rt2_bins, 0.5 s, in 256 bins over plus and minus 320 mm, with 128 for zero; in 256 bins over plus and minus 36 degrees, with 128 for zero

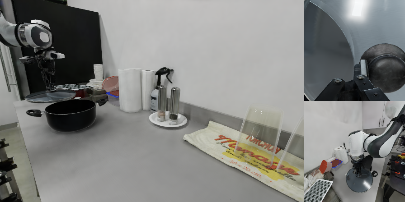R 432 403 184, -2 0 -100, -13 99 0, 47. Camera 255 -595 391, 67 68 -30, 71 -70 3

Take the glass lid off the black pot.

0 120 151 126 129 125 148 236
